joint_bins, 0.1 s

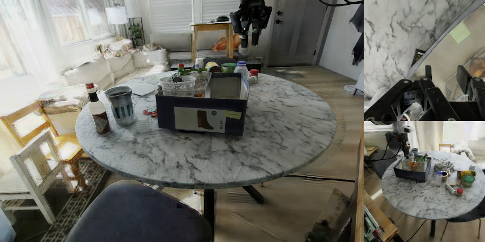R joints -2 -6 -1 -129 -4 122 21, 499 -38 253, -4 -5 -100, 38 92 -6, 40. Camera 245 569 339, 59 -64 -49, -76 -65 -6

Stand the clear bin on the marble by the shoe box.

129 140 129 139 131 130 154 115
